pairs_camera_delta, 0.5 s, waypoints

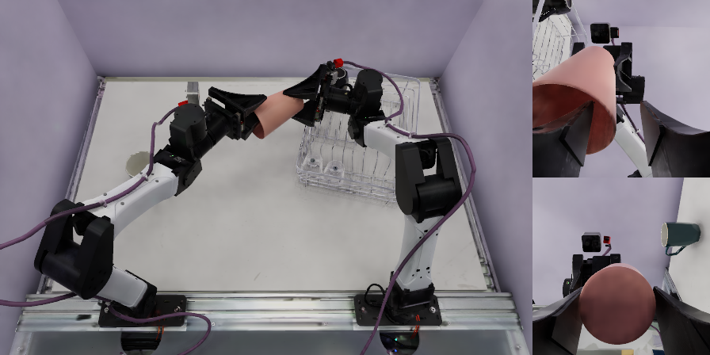R 55 -185 916, -97 -23 12, -2 51 86, 67. L -18 -161 851, 59 -66 46, 6 -53 -84, 49. Camera 968, 1 -49 -87

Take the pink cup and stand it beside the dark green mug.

R: position x=+0 y=+0 z=+0 rotation rx=-0.1 ry=+0.0 rz=+0.0 grip=-41 | L: position x=-1 y=+1 z=+1 rotation rx=-0.2 ry=-0.1 rz=+0.0 grip=-49
